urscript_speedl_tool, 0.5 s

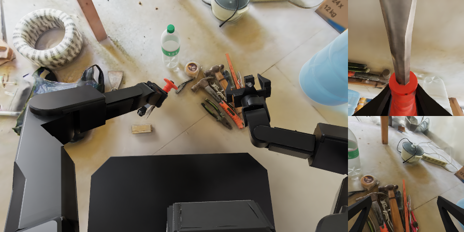R 272 658 296, -1 37 93, 94 -31 13, 99. L -30 836 302, 34 89 29, -76 8 65, 31. Camera 951, 3 97 24, 100 -3 0

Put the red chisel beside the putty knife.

speedl(in_tool([0.000, 0.000, 0.000, 0.00, 0.00, 0.00]), a=5) # right
rq_move(2) # right
speedl(in_tool([0.017, 0.108, -0.018, -0.20, -0.05, -0.45]), a=5) # left
rq_move(255) # left
